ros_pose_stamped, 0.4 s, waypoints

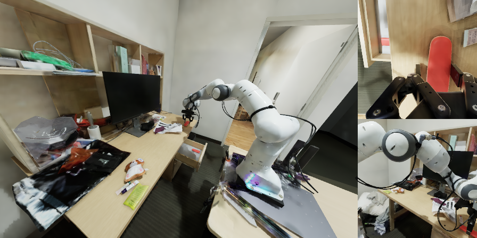R 631 -392 23, -2 1 -100, 98 19 -2, 55. Camera 180 600 554, 46 -79 -42, -83 -54 12
pose: {position: {x: 0.6308, y: -0.3919, z: 0.0228}, orientation: {x: -0.636, y: -0.772, z: 0.001, w: 0.011}}
gripper: {position: 0.0546}

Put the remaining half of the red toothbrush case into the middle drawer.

pose: {position: {x: 0.6402, y: -0.3966, z: 0.0163}, orientation: {x: -0.639, y: -0.770, z: 0.000, w: 0.000}}
gripper: {position: 0.0545}
